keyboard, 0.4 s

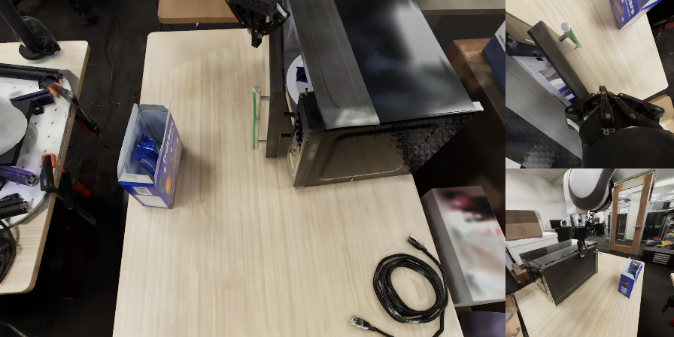R 8 473 537, 0 100 -1, -86 0 51, 0. Camera 705, 0 89 45, 100 0 0

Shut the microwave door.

> d19 f1 s7
